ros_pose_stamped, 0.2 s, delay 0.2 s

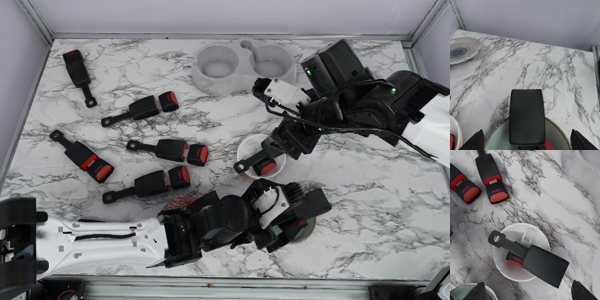R 308 -104 196, 30 47 -83, 85 -52 1, 73. L 167 -127 133, 35 -87 -33, -93 -37 0, 78. Camera 1 -6 720, 44 2 -90, 1 -100 -1
right_pose: {position: {x: 0.3079, y: -0.1037, z: 0.1956}, orientation: {x: -0.834, y: -0.470, z: -0.257, w: 0.136}}
right_gripper: {position: 0.0732}
left_pose: {position: {x: 0.1669, y: -0.1271, z: 0.1328}, orientation: {x: 0.677, y: -0.457, z: 0.478, w: 0.324}}
left_gripper: {position: 0.0779}

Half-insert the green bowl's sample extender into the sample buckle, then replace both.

right_gripper: {position: 0.0739}
left_pose: {position: {x: 0.1793, y: -0.1593, z: 0.1046}, orientation: {x: 0.667, y: -0.454, z: 0.487, w: 0.335}}
left_gripper: {position: 0.0784}
